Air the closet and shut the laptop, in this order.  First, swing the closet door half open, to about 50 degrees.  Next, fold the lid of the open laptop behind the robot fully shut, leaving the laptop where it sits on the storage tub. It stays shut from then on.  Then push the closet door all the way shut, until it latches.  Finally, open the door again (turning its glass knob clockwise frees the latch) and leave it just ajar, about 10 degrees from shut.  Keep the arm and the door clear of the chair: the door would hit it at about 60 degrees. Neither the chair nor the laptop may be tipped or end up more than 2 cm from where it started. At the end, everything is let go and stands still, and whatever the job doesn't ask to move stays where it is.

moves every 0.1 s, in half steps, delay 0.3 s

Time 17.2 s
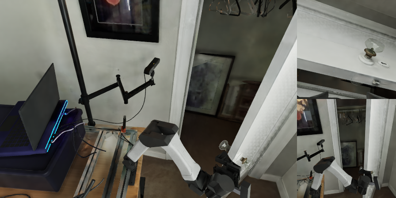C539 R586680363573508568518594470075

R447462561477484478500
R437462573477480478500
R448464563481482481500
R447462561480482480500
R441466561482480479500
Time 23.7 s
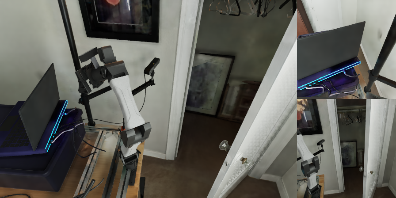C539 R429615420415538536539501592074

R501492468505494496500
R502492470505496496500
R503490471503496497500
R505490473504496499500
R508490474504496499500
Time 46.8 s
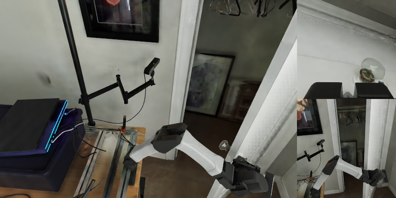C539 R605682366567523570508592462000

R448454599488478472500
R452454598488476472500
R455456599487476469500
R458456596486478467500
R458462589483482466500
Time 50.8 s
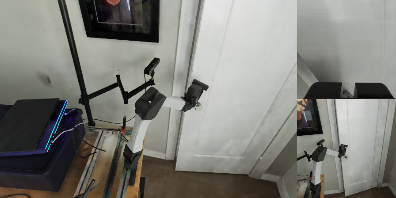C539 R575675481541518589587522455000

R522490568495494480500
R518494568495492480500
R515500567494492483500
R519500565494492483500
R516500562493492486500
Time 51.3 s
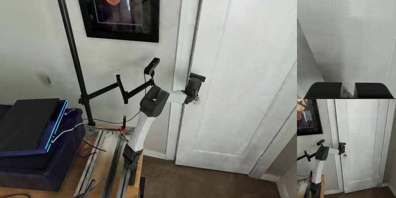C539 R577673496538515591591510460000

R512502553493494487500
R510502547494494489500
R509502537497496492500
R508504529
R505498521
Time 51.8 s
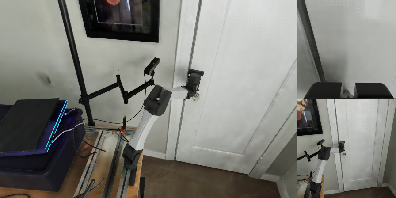C539 R580672507535515592593500464000

R504492518
R502480518
R501470521
R500478519
R500480517
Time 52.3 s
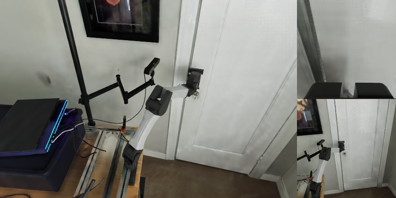C539 R582672511535515592594497465000

R500480517504498494500
R500480517506498494500
R500480517506498494500
R500480517506498494500
R502480516506498494500
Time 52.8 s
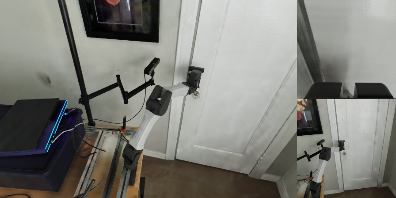C539 R582671511535519592594499465000

R502480516506498494500
R502480516508498493500
R502480516507498491500
R502480516509498490500
R502480516509498490500
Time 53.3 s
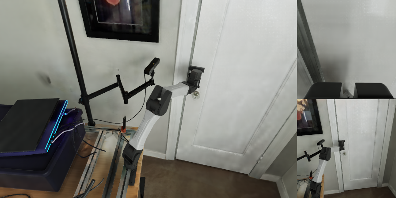C539 R582671511535520592594499465000

R502480516509498490500
R502482499509498490540
R503482484511496490540
R505488466516492490540
R495496455519486493540
R492500454520484495528
R504486452524486491518
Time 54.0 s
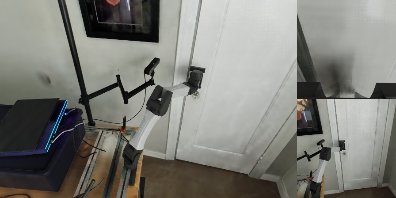C539 R584671510538518591592497462028

R514478457530488489500
R515484465529488487500
R505506477524490491500
R499536485516490497500
R494568489509492501500
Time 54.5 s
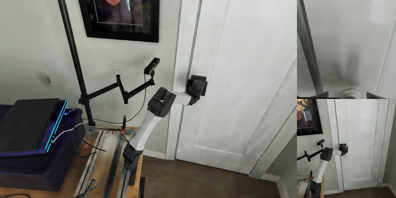C539 R586679504532508594595497468074

R496590489503494508500
R497592486499496509500
R498578484499498509500
R498558484500498506500
R498544484
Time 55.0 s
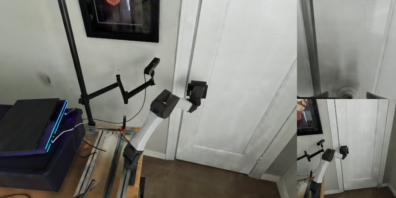C539 R586684503529497596596494471074

R498532484500498506460
R498528482500498506460
R496528482499498509460
R492528484496496508460
R492528484496496508460
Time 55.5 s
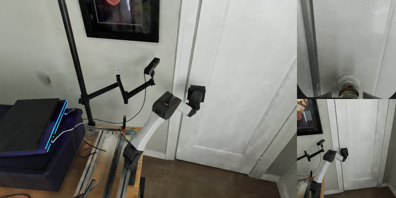C539 R587691503529496596595494471056

R492528484496496508460
R493528486507494549490
R493528487516492592490
R493526492523490625490
R495526498528490643490
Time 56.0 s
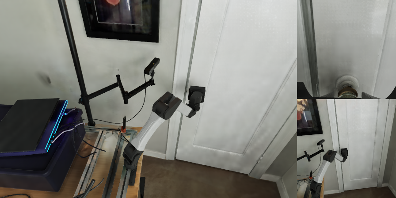C539 R587690502529494595595495470051

R490524484518488610490
R485520471509486573490
R482518462499486534490
R483516457493486511490
R481512454488488489490
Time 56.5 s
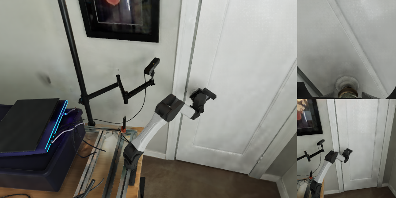C539 R588691501530496595581553476051

R482508449485488476490
R483506447483488466490
R482506445483490459490
R485506446485490457490
R487506445485492457490
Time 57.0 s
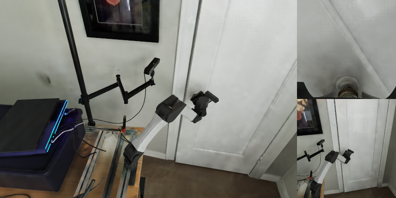C539 R587691493524497597583553481051

R488506449485492457490
R490506453488492460490
R491506463489494470490
R493506469491496476490
R495504474492498477490
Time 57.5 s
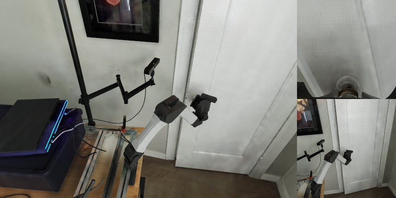C539 R584691483516496599596525485051

R494504477493498479490
R496504476492500484490
R497504480492500490490
R496504478493500492490
R496504478493500492490
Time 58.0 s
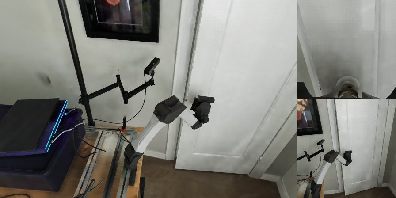C539 R583691478512496599599506488051

R496504478495500491490
R498504482494500496524
R498504488494502500524
R499504492495502504523
R501496496497502503505
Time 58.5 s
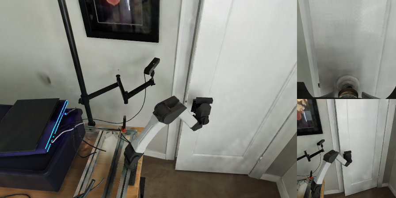C539 R583690475510496599599496490051

R503486497
R504484499
R504480499
R504480499
R504478499502502495500
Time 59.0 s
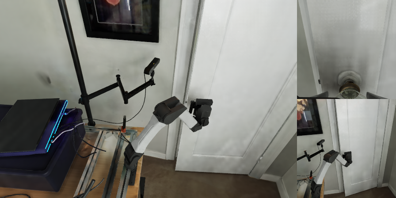C539 R582694474510499600600499490075

R504482499
R502490499
hold
hold
hold
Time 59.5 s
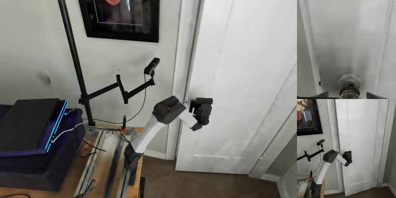C539 R582691474510498600600498490075

R504500486
R505500473
R503498448
R499492430
R491476422
R487466428501494496500
R483462440501492496500
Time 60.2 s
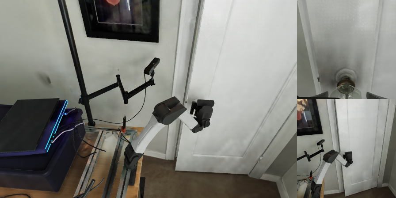C539 R584692468513499599599499487075

R482472462501492496500
R479468459500492500500
R479462448499492503500
R481470458498492505500
R487480475499494504500
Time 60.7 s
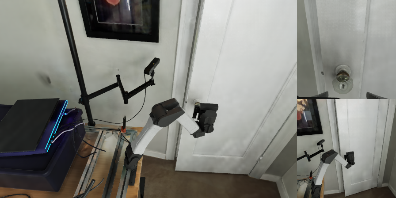C539 R584685455514497599599496486075

R484502497498492505500
R486518507497492510500
R486518507497494510500
R488516508498494507500
R490512508499494504500
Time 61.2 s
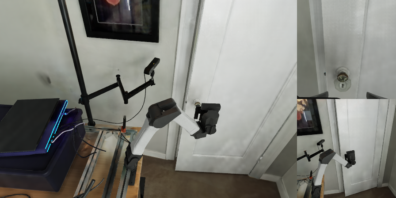C539 R584679447514497599599494486075

R492510507
R495510504
R501510502
R502510499
R502508499
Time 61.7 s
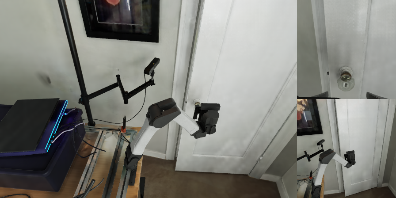C539 R582680448511498599599496489075

R502508499
R502508499
R502506499
hold
hold
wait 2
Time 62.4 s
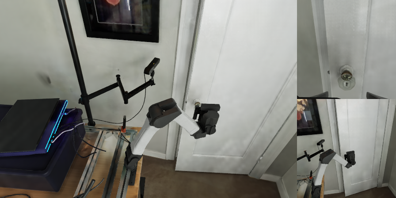C539 R582681448511498599599497489075

hold
hold
hold
hold
hold
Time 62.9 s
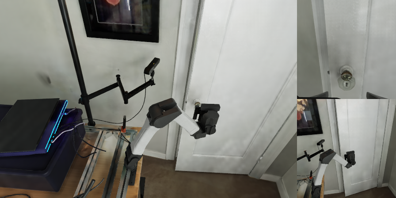C539 R582681448511498599599497489075

hold
hold
hold
hold
hold
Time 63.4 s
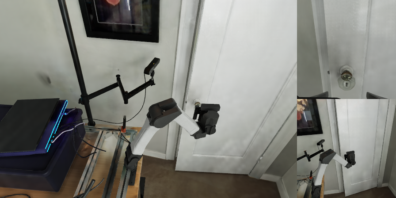C539 R582681448511498599599497489075

hold
hold
hold
hold
hold
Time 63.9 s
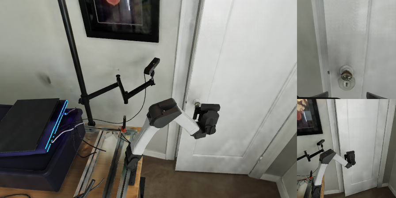C539 R582681448511498599599497489075

done
